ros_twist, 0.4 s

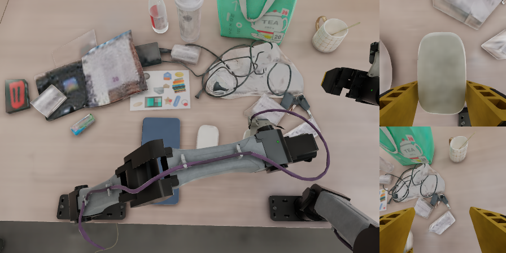R 303 -380 201, 63 6 -78, -12 -98 -17, 92. L 149 -166 57, 24 -8 -97, -3 -100 7, 68. Camera -1 5 752, 32 2 -95, 1 -100 -2

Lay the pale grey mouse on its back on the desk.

right_twist: {linear: {x: 0.000, y: 0.000, z: 0.001}, angular: {x: -0.01, y: 0.00, z: 0.00}}
right_gripper: {position: 0.093}
left_twist: {linear: {x: -0.002, y: 0.001, z: -0.019}, angular: {x: 0.01, y: 0.00, z: -0.01}}
left_gripper: {position: 0.052}
